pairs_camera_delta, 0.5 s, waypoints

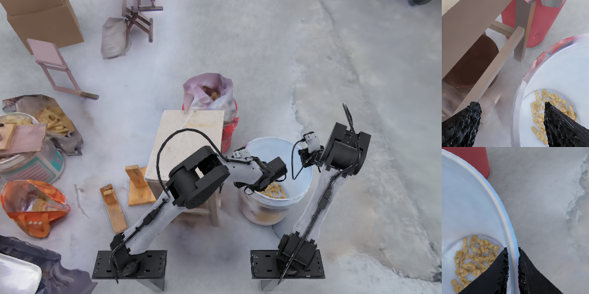R 343 23 1147, -30 -19 93, 92 -29 24, 9. L 70 86 1029, -28 -15 95, 90 -38 21, 56. Camera 1296, -1 -57 -82

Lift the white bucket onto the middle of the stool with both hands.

R: position x=+4 y=+5 z=-2 rotation rx=-1.5 ry=+0.4 rz=+0.6 grip=-9 | L: position x=+5 y=+13 z=+21 rotation rx=+0.0 ry=-0.1 rz=+0.1 grip=-1
